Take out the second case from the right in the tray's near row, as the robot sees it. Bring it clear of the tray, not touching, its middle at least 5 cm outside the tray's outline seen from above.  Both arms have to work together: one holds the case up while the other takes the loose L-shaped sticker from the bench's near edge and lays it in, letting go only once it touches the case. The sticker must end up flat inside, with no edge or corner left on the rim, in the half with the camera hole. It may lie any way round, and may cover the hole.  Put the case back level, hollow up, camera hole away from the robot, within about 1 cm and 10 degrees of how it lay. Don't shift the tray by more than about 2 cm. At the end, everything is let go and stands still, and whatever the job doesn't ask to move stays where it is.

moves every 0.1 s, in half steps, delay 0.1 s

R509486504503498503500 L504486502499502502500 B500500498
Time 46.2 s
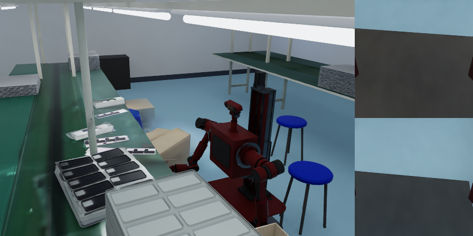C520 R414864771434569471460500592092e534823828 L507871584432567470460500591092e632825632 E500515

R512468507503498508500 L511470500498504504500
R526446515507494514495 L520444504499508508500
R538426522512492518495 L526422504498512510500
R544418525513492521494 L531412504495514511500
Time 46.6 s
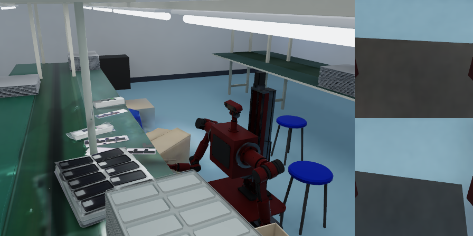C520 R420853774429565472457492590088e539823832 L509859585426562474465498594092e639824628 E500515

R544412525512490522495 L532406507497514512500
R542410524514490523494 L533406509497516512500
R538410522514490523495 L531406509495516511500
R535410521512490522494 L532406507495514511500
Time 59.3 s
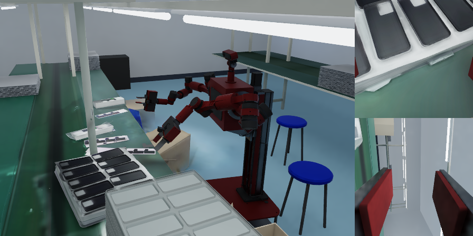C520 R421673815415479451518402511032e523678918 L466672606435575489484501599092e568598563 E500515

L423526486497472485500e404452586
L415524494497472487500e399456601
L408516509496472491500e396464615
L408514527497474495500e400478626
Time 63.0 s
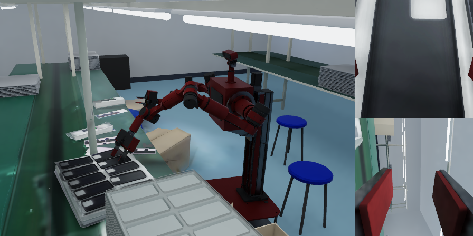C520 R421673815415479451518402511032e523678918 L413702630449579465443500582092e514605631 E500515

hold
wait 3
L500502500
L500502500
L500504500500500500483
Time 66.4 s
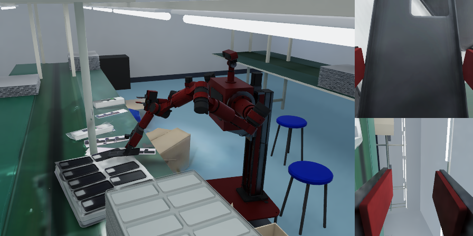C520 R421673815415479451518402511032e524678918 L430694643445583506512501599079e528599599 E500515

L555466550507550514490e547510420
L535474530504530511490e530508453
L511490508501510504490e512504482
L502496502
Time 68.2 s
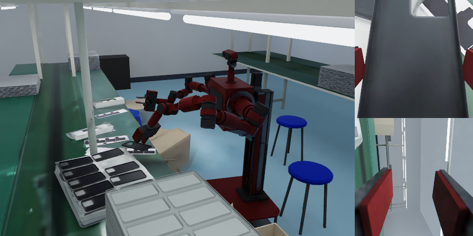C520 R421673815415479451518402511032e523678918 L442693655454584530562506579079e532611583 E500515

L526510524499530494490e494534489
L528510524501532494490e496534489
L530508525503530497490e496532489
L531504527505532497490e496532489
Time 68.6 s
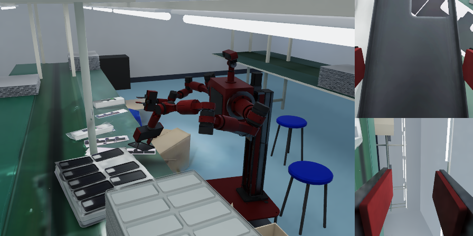C520 R421673815415479451518402511032e523678918 L448695660465585539579504562079e531618581 E500515

L531502527505532497490e496532491
L529498527507530497490e498532491
L530494525508528500490e500530492
L530494523510526500490e500526490
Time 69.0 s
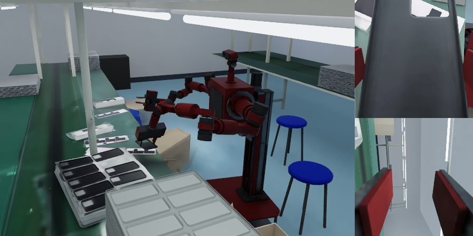C520 R421673815415479451518402511032e523678918 L454694666476583550591501541079e531624579 E500515

L526492520510524500490e500524492
L521492517508520502490e499520496
L517492514508516502490e499516496
L512494511506512501490e500512498
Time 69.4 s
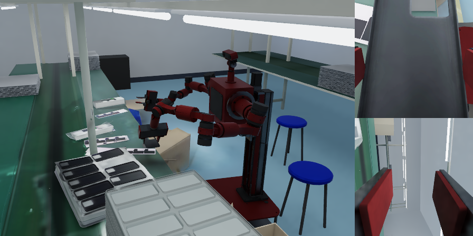C520 R421673815415479451518402511032e523678918 L459693670484580558597500526079e531628578 E500515

L505498505502506500490e498506500
Le500502500
hold
hold
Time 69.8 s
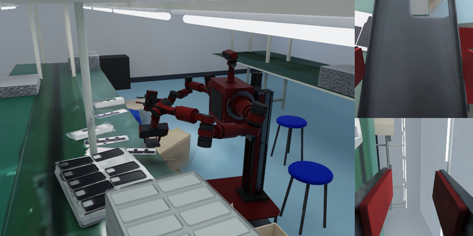C520 R421673815415479451518402511032e522678918 L460692670486579560597500524079e531630577 E500515

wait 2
R497496497e497500497
R488490487500502502500e482504490
R481482475499504506500e462512476
R473474462498508508500e447520462
R466468450498510510500e432528447
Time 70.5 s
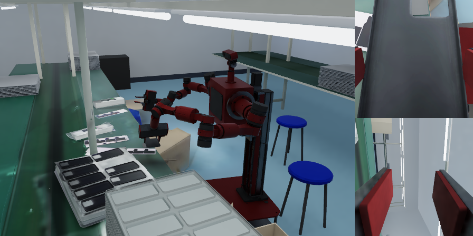C520 R417670810414476455522403510032e516681913 L460692670486579560597500523079e531630577 E500515

R464468439494512507500e424532433
R464468429493516505500e418538415
R464474419493518503500e415546396
R468484411493518496500e421550381
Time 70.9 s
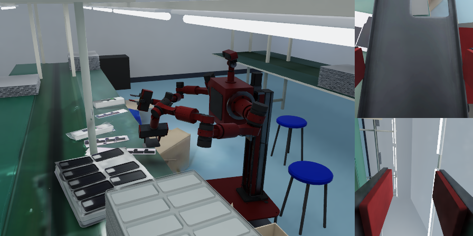C520 R409663797411470467528405510032e500689895 L460692670486579560597500523079e531630578 E500515

R475496405492518488500e428552366
R484512401495518483500e441552355
R496528393497518475500e452552339
R510544386499514465500e468550330
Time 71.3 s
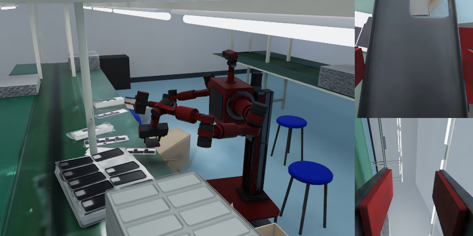C520 R404665777404480482518402509032e488700865 L459692670486579560597500523079e531630578 E500515

R527556383500510459500e487544328
R547570373504506454500e502540323
R566578369508500451500e520532326
R584578373513492450500e534526339
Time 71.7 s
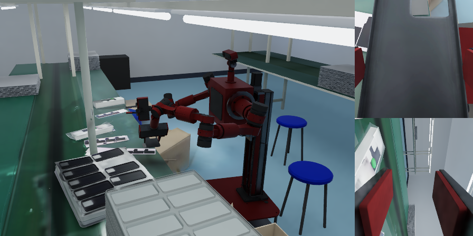C520 R413679752402514487486401504032e487708830 L460692670486579560597500523079e531630578 E500515

R600576372513486448500e547518346
R613570379513482450500e554510360
R621560391514478454500e557504375
R618548406515478460500e557500395
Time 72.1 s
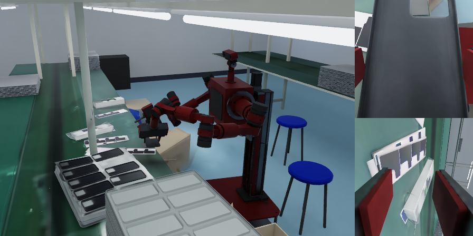C520 R436694727416550480451413489032e496711800 L460692670486579560597500523079e531630578 E500515

R611538419511478466500e553496411
R593526436508480473500e545494432
R569514455506484481500e533494452
R541508478504490489500e518496473
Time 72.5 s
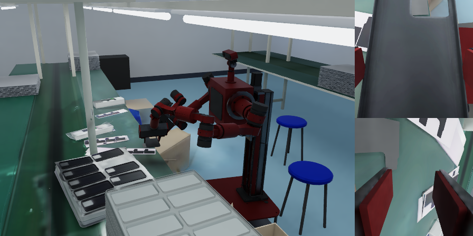C520 R455700714431568473437426475032e505710785 L460692670486579560597500523079e531630578 E500515

R516502493e506498491
hold
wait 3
R489504496e496496497
R462514484503500495500e489486496
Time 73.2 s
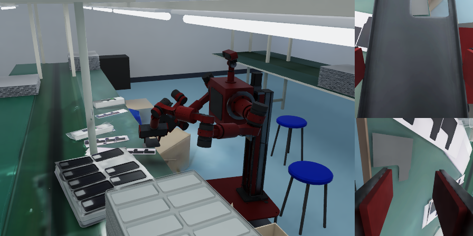C520 R457701712433569473436428473032e506709782 L460692670486579560597500523079e531630578 E500515

R436528474506500489500e479474492
R422536471507498487500e475468491
R419540475505498487500e475468493
R433536480502500488500e479470494
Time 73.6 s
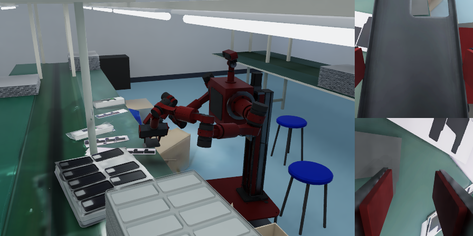C520 R441710707441577475430436470032e503705781 L460692670486579560597500523079e531630578 E500515

R457524489502500492500e485480495
R484508497e495490497
hold
hold
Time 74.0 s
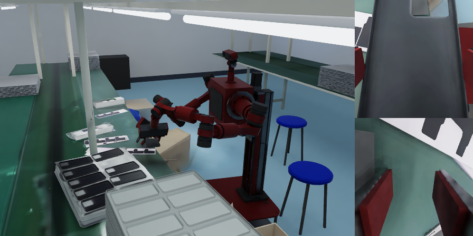C520 R436713705443579476427439469032e501702781 L460692670486579560597500523079e531630578 E500515

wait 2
R500502498
R500504498
R498504500
R498506500e521508486
R500506500e526510483
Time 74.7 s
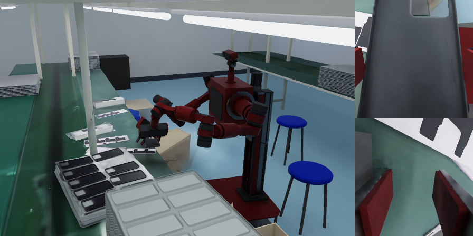C520 R435713705443578476428438469032e501703780 L460692670486579560597500523079e531630578 E500515

R504508499
R500506500
R500506500
R500504500e517504489
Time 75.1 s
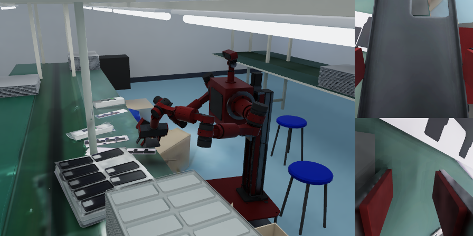C520 R436715705443579476428438469032e505705779 L460692670486579560597500523079e531630578 E500515

R500504500e519504486
R502506498
R500500500
R500500500
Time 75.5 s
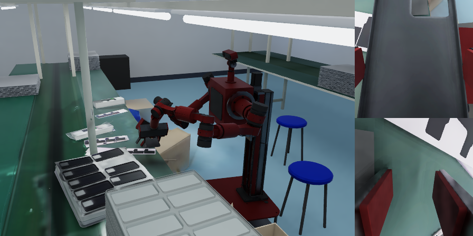C520 R435715705443578476428438469032e507705778 L459692670486579560597500523079e531630578 E500515

R502500500
R502498500
hold
R504500503
R505502503
R513502505
R521502506
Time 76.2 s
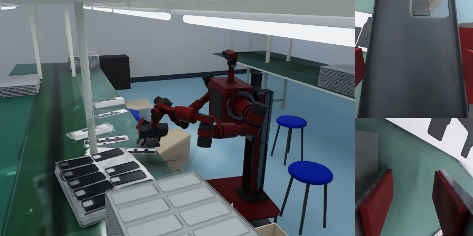C520 R437715705443578475428438469031e508707778 L459692670486579560597500523079e531630578 E500515

R525502507e526516493
R527500510e528516492
R521500506
R511496504
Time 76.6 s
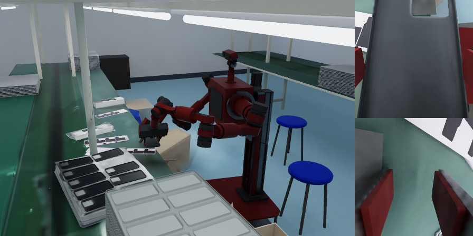C520 R442715707443578476428438470031e512709777 L459692670486579560597500523079e531630578 E500515

R521480506498502508500
R531466509495506515500
R549458512493508523500
R562456515491510531500
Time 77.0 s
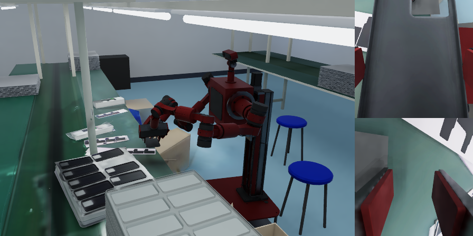C520 R448709709434571476434430474031e517713778 L459692670486579560597500523079e531630578 E500515

R568454516489512532500e557542510
R568454516489512532500
R568454516489512532500
R566454516489512532500
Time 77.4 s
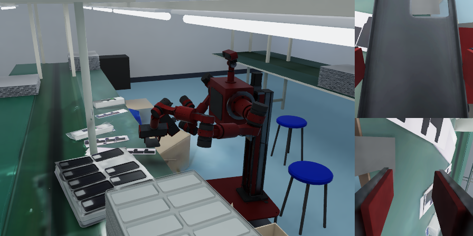C520 R463699713417551478451414486031e526721780 L459692670486579560597500523079e531630578 E500515

R556462514492510527500
R543470511494506521500
R522484505498504510500
R506496501
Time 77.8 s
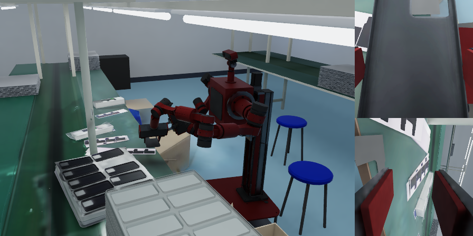C520 R472693715409536480465407492031e531724781 L459692670486579560597500523079e531630578 E500515

hold
hold
hold
R494506501497502504500e502506509
R481520502496508509500e508516522
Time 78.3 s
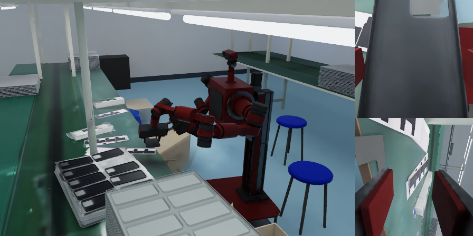C520 R472692714408535480466406494031e532725783 L459692670486579560597500523079e531630578 E500515

R471540504496514518500e515526534
R469558504494514527500e524536550
R478566495495506532500e530540560
R490576490499500533500e532538560
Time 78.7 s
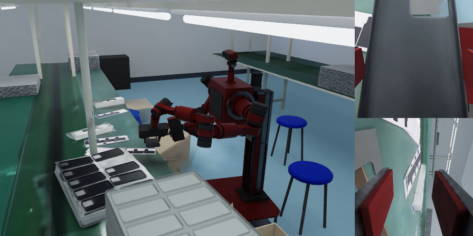C520 R466703714402516487483401501031e536731791 L459692670486579560597500523079e531630578 E500515

R503574484500492529500e531532556
R514564482502488521500e527526547
R513542488501492513500e519514528
R505516495e506504509
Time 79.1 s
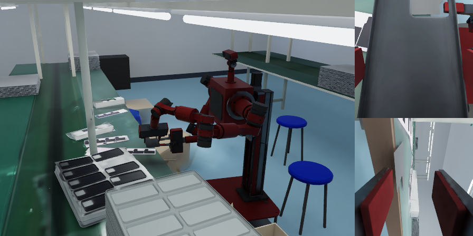C520 R468716711402500481500400501031e541736800 L459692670486579560597500523079e531630578 E500515

hold
hold
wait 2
R488500498e492496498
R465502493e478492495
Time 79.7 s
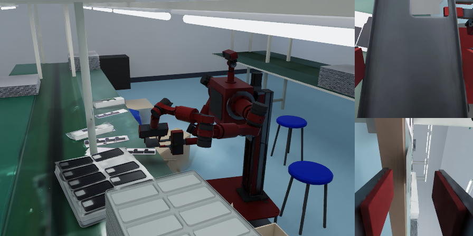C520 R467717711402500481500400501031e541737800 L459692670486579560597500523079e531630578 E500515

R460500494e477492495
R482498498e488496498
R496500499
hold
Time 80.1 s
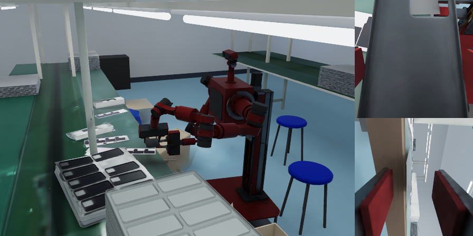C520 R462717710402500481500400501031e538736800 L459692670486579560597500523079e531630578 E500515

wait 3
R500500500500500500493
R500502500500500500493
R500502500502500500479e533506497
R500502500500500500481e542506495
